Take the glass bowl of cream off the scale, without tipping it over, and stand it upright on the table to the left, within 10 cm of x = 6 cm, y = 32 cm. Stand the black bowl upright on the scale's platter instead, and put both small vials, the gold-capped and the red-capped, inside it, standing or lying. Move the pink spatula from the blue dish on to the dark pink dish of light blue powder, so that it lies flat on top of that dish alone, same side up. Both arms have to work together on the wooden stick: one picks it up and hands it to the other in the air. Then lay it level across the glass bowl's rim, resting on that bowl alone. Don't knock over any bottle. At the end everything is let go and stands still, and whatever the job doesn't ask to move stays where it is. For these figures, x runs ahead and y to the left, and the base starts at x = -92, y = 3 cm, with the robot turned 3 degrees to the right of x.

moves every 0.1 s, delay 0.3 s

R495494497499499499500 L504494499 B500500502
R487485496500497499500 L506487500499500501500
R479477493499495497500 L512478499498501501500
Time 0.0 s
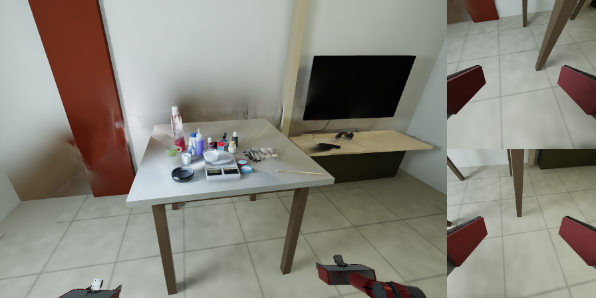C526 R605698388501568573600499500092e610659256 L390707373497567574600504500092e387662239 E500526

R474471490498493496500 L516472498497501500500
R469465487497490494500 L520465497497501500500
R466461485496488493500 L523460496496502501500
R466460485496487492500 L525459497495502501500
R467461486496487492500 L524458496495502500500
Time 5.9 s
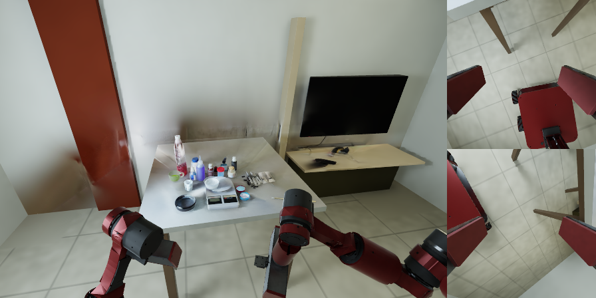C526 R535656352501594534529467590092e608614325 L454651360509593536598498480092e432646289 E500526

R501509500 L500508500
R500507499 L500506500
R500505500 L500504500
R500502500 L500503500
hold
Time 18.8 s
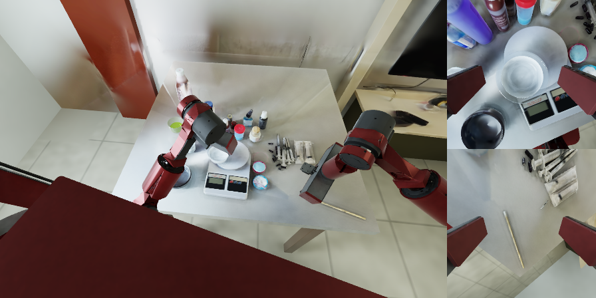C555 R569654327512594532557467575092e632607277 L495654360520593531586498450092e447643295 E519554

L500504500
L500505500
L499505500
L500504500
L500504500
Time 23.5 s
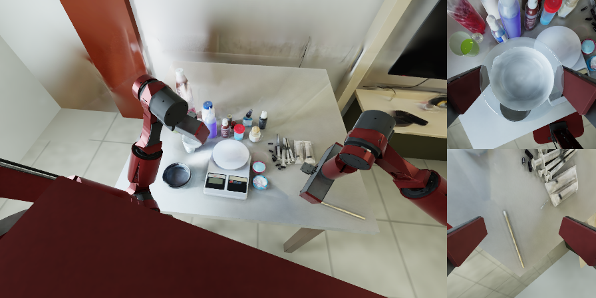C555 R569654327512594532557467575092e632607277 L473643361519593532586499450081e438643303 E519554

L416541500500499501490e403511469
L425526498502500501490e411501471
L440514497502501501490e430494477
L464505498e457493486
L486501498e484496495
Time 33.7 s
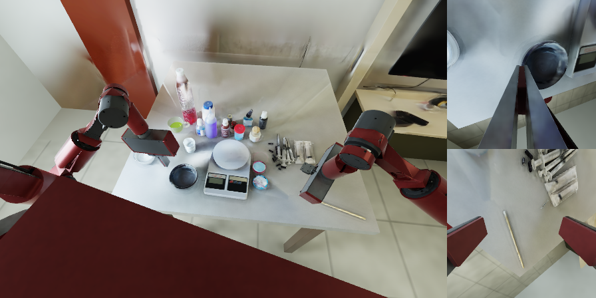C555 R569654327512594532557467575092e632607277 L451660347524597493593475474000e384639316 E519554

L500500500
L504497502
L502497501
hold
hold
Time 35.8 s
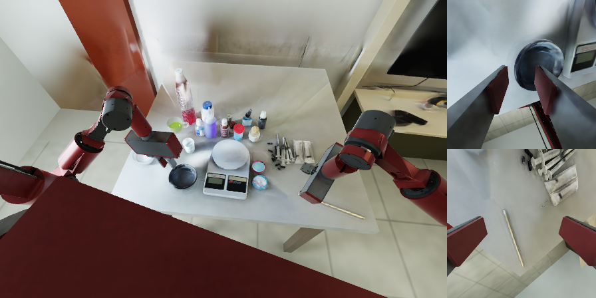C555 R569654327512594532557467575092e632607277 L452662345524597493593475474032e385640315 E519554

L498502499499499500500
L498501499
L499501498
L499502498
L498502499
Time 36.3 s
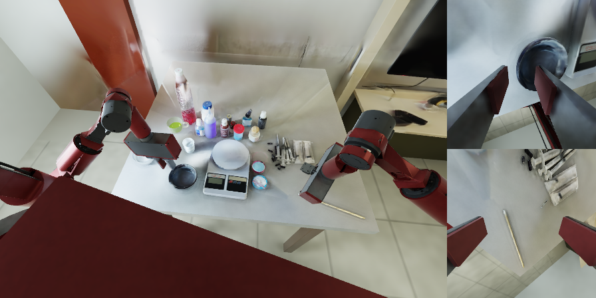C555 R569654327512594532557467575092e632607277 L451664344524597493593475474032e384641313 E519554

L498501499
L498501499
L498502499
L499502499
hold
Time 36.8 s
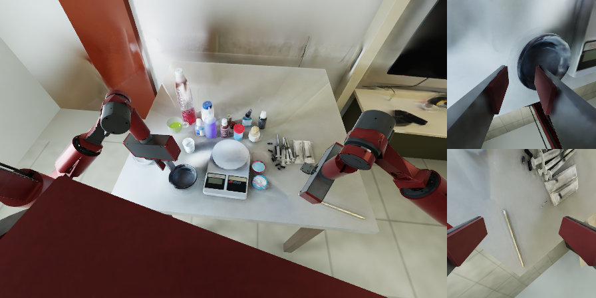C555 R569654327512594532557467575092e632607277 L451665343524597492593475475032e383641312 E519554

hold
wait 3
L500503500
L500506500
L501507499
L501506499501500500500
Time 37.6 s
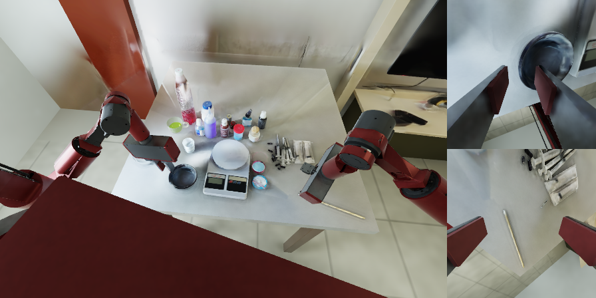C555 R569654327512594532557467575092e632607277 L450665343524597492593475475032e383641311 E519554

L501505500
L501505499
L501504499
L501504500
L501504500
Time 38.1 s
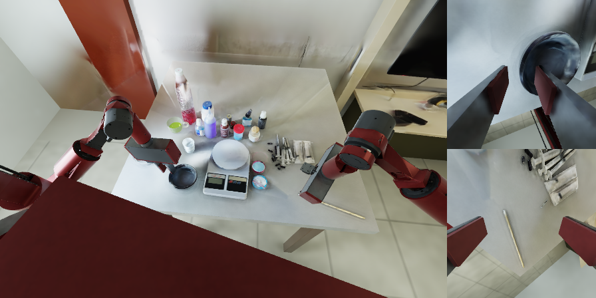C555 R569654327512594532557467575092e632607277 L451669343524597494593475475032e382642309 E519554

L501503499
L501502499
L501502500
L500502500
L500502500
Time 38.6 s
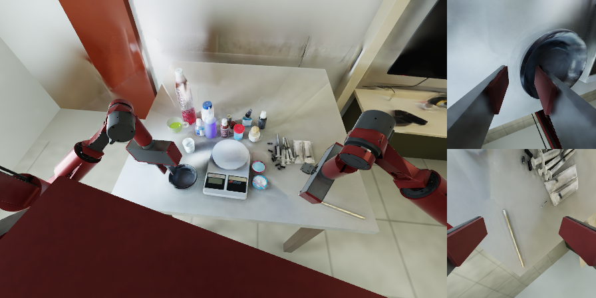C555 R569654327512594532557467575092e632607277 L451671343524597494594475475032e382643308 E519554

L501502500
L501502499
L500502499
L501502500
L501502500
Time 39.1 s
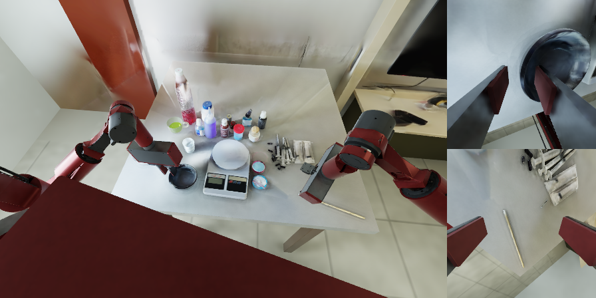C555 R569654327512594532557467575092e632607277 L451672343524597494594475475032e381643308 E519554

L501502500
L501503500
L500502499
hold
hold
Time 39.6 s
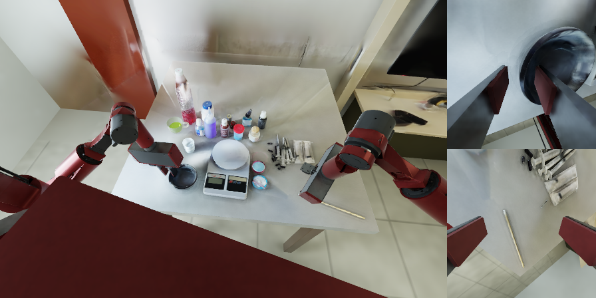C555 R569654327512594532557467575092e632607277 L452673343524597494594475475032e381643307 E519554

hold
hold
L500500500500500500468
L500500500500500500468
L500500500500500500492
L500500500500500500492
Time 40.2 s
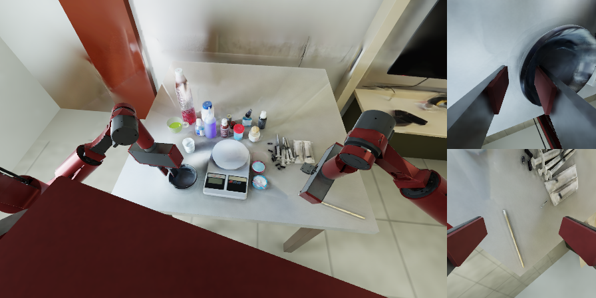C555 R569654327512594532557467575092e632607277 L452674343524597494594475475032e381644307 E519554

L501500500500500500493
L500491500
L500483500
L505474503
L508468505
L512474507
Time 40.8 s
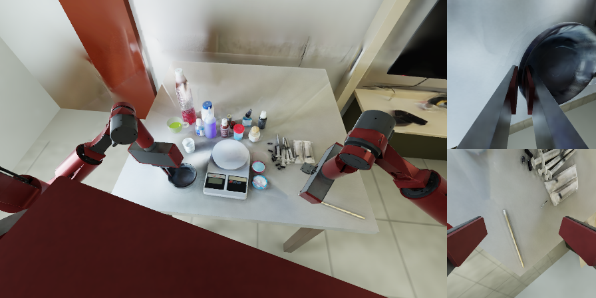C555 R569654327512594532557467575092e632607277 L452672343524597494593475475008e382643308 E519554

L516482509
L510491505
L503497502
hold
hold
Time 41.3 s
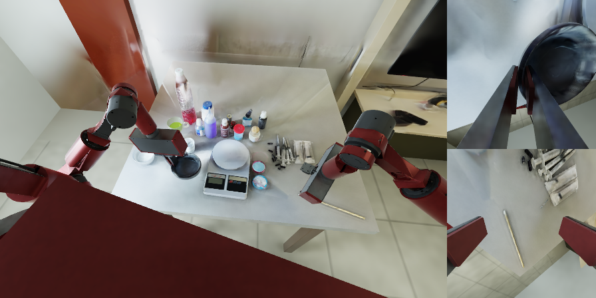C555 R569654327512594532557467575092e632607277 L457660346524597494593475474008e390640317 E519554

hold
L505501503e504499502
L519503511e515497508
L536504521499500499493e528493515
L549504528e538489519
L555502530499499499493e544486521
L555502528e545483520
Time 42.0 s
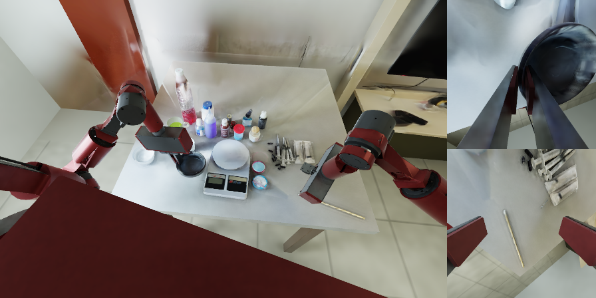C555 R569654327512594532557467575092e632607277 L463661349524597493594475475008e396638320 E519554

L551500525501501500493e541482518
L540498520e533483514
L524498511501500501493e521488509
L509499504e508495504
L502499501
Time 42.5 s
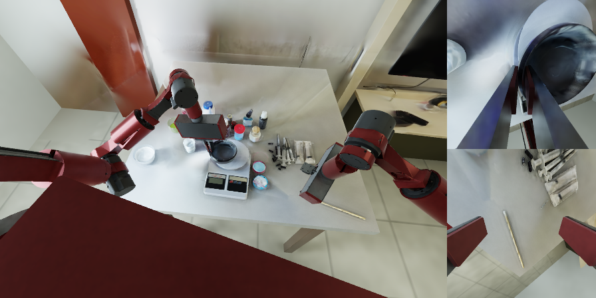C555 R569654327512594532557467575092e632607277 L488662363525597492593474475008e415632330 E519554

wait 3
L500501500
L500502500
L500502500
L500502500
L500502500
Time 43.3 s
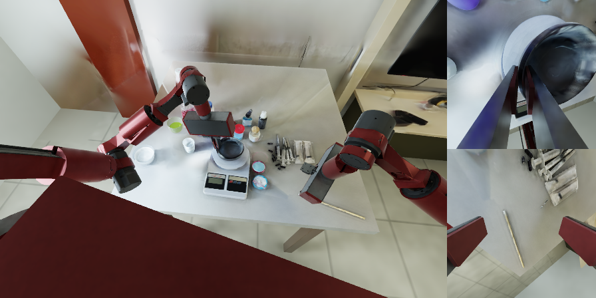C555 R569654327512594532557467575092e632607277 L494662366524597493593475475008e420629332 E519554

L500503500
L500502500
L500502501
L500502501
L500502500
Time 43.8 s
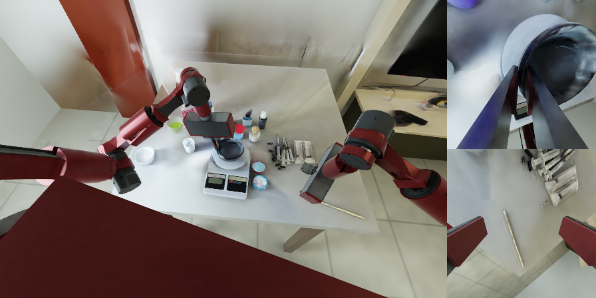C555 R569654327512594532557467575092e632607277 L495663366524597493594475475008e420629331 E519554

L500503500
L500502500
hold
hold
hold
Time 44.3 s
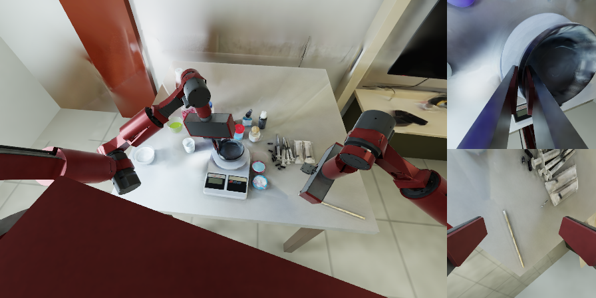C555 R569654327512594532557467575092e632607277 L495664366524597493593475475008e420630331 E519554

hold
L500500500500501500535
L500499500499501500535
L500498500500500500516
hold
L499493500
L498485501
L498476501
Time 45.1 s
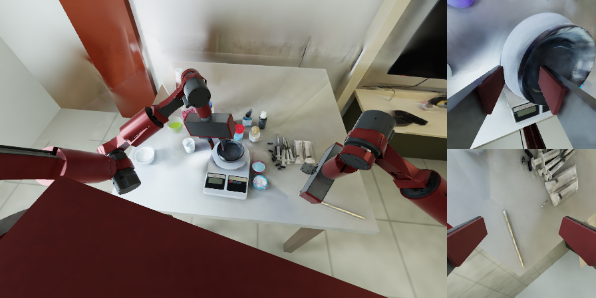C555 R569654327512594532557467575092e632607277 L495664366524597493593475474042e420629332 E519554

L498469501
L499462505
L500458509
L505462522
L510468533
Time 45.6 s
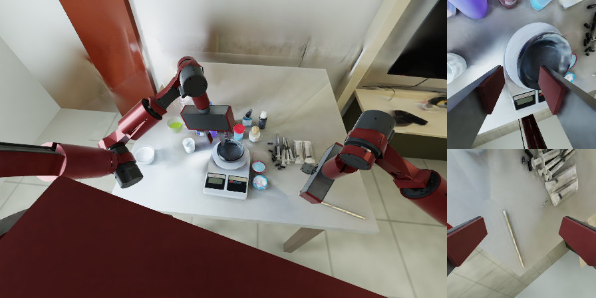C555 R569654327512594532557467575092e632607277 L494653367524597493593475474042e422625335 E519554

L511473532
L510476530
L508481524
L506487518
L503492509
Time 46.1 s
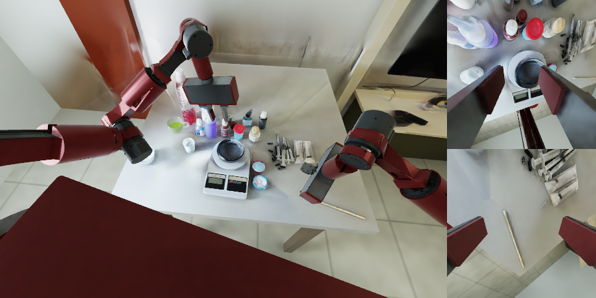C555 R569654327512594532557467575092e632607277 L496637380523597493593476474042e428611345 E520554

L501496502
hold
hold
L502503502500499500500e502499500
L509515511501496502500e507497499
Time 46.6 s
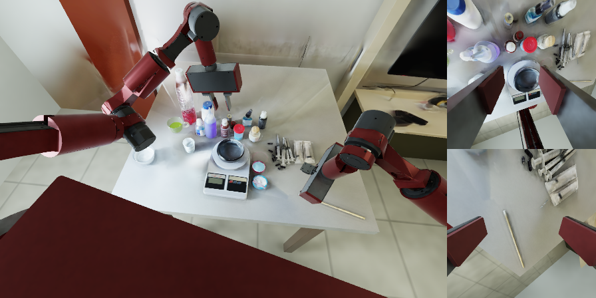C555 R569654327512594532557467575092e632607277 L499632386524597493593476474042e431603349 E520554

L515528521503493505500e513494499
L516538528505491507500e518492498
L513543534507491509500e520491497
L507544534509493510500e521491497
L503536532510495509500e518493497
L499529526508496507500e514494497
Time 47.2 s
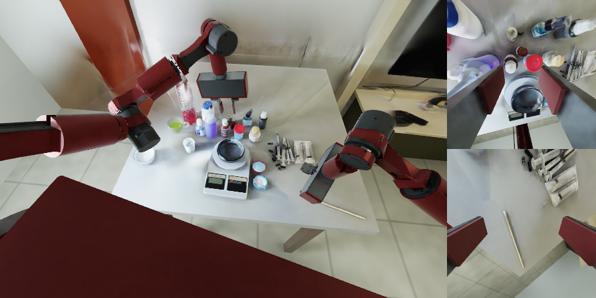C555 R569654327512594532557467575092e632607277 L504647396516599501597484484042e436602348 E520554

L498516515505498504500e508497498
L499504505e503499499
hold
hold
hold
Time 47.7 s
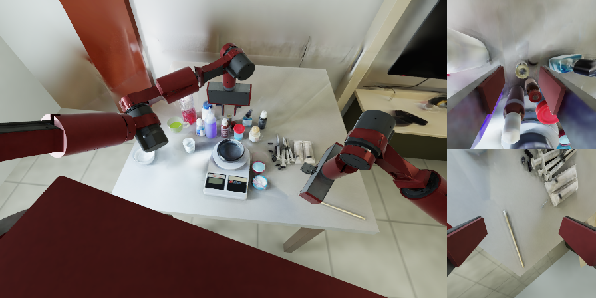C555 R569654327512594532557467575092e632607277 L505662409503599514600499490042e444599347 E520554

hold
L501503500
L502506500
L501506501
L501505501500500501500
L501504500
L501504499
